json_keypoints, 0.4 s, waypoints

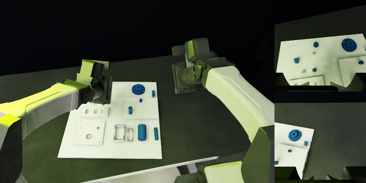R 316 -250 155, 63 1 -77, 0 -100 -1, 29. L 379 43 99, 67 -23 -70, -32 -95 1, 47. Camera -115 1 703, 64 -13 -76, -19 -98 0
{"right": {"points": [240.4, -250.8, 248.3, 316.2, -225.5, 155.5, 316.3, -274.4, 155.2]}, "left": {"points": [297.9, 70.6, 183.1, 368.0, 11.3, 99.0, 389.2, 74.7, 98.4]}}

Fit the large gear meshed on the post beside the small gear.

{"right": {"points": [240.4, -250.7, 248.3, 316.2, -225.1, 155.5, 316.3, -274.7, 155.2]}, "left": {"points": [376.9, -45.0, 149.9, 427.3, -126.1, 69.9, 468.2, -73.3, 70.0]}}
